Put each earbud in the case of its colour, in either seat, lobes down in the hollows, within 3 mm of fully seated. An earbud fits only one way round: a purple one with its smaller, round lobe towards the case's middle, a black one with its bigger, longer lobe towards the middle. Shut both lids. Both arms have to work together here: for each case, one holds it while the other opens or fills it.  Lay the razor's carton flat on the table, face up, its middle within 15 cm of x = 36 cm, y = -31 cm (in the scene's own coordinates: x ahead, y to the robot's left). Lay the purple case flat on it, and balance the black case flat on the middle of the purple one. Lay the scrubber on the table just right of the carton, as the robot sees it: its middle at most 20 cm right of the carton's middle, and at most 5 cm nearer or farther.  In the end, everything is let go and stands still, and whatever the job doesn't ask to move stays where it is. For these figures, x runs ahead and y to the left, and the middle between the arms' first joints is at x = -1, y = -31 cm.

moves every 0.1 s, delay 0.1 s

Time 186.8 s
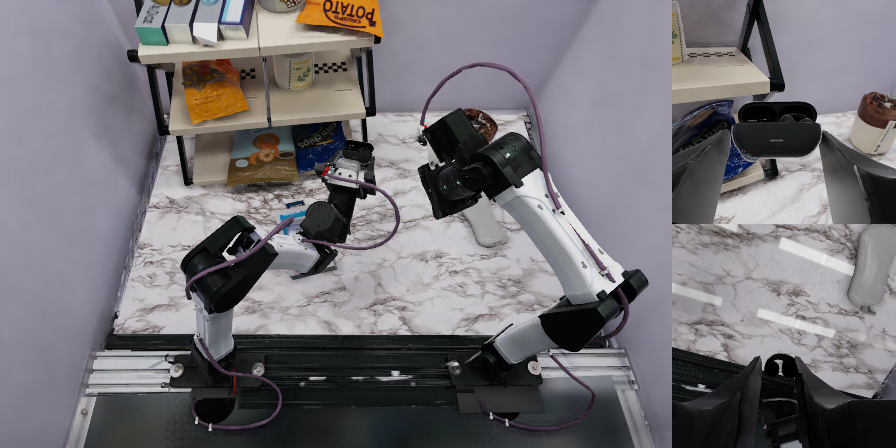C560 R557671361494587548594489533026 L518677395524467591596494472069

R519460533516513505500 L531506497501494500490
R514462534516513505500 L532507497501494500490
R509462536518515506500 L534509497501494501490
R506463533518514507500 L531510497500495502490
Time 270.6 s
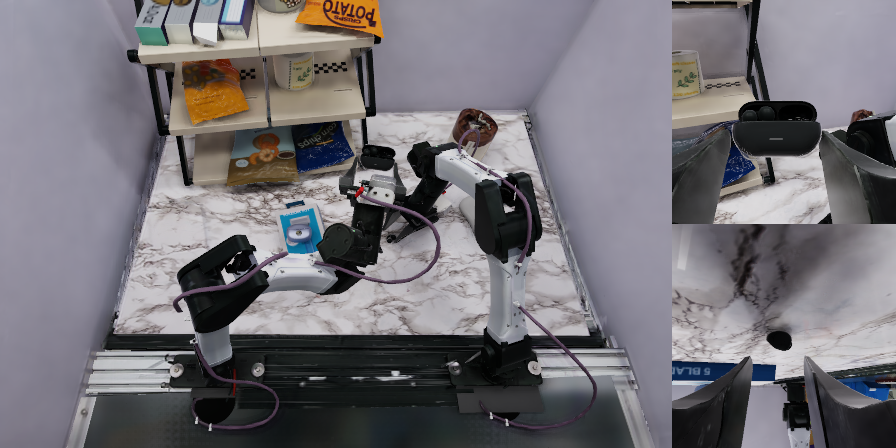C560 R540735376470593478557499418042 L523659377517461591598501482069

R499515501
R498514501
R498512501
R499510501
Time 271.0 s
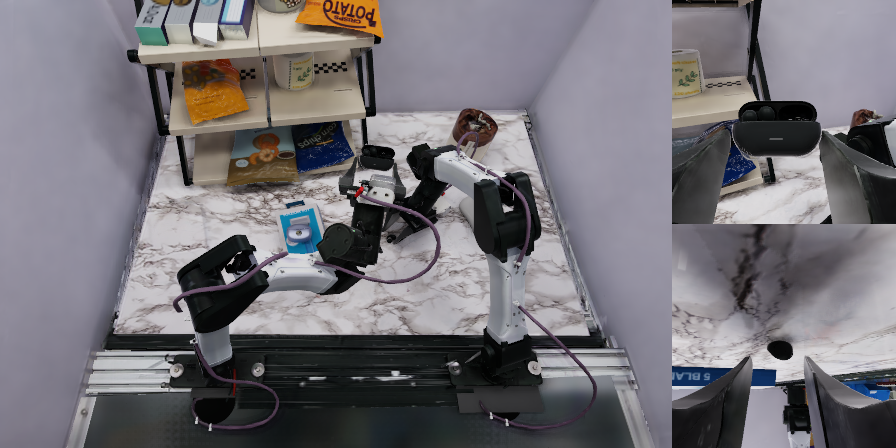C560 R540736376470593479557499418042 L523659377516462591598501483069

R499509500
R499508501
R499508500
R499507500
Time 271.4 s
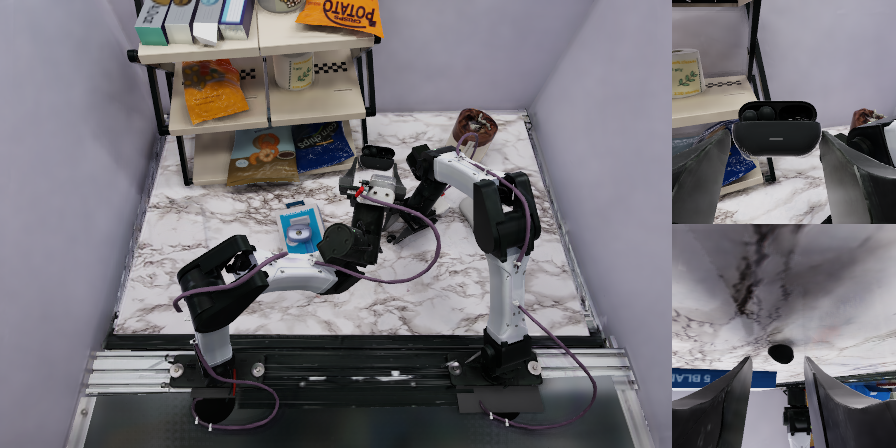C560 R540737376470593479557499418042 L523659377516462591598501483069

R499505500
R499502501
hold
hold
